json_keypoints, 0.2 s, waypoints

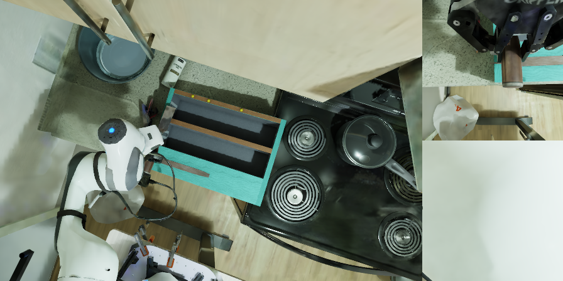R 507 208 171, -17 -12 -98, 5 -99 12, 36. Camera 597 6 1172, 4 2 -100, 35 -94 0
{"arm": {"points": [527.8, 223.3, 287.9, 505.9, 236.0, 167.3, 508.8, 180.8, 173.9]}}

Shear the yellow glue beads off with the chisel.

{"arm": {"points": [574.1, 224.4, 294.7, 556.7, 216.8, 175.8, 557.1, 197.0, 178.7]}}
